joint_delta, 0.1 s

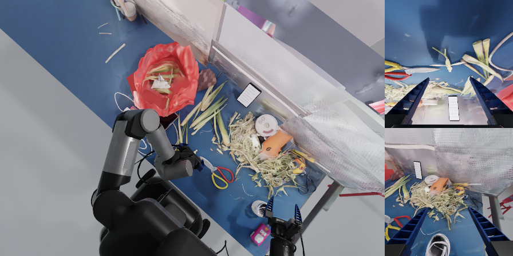R joints 16 -23 -25 -125 113 -57 53, 387 -315 194, 82 32 -47, 35 -94 -1, 102. L joints -82 49 -113 -129 -154 -67 -28, 304 125 54, 40 -3 -91, 9 100 0, 101. Camera 261 118 1230, 11 8 -99, 65 -76 1

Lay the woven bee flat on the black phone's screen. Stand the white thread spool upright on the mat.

R582395494424527369585500 L500500500500500500500501
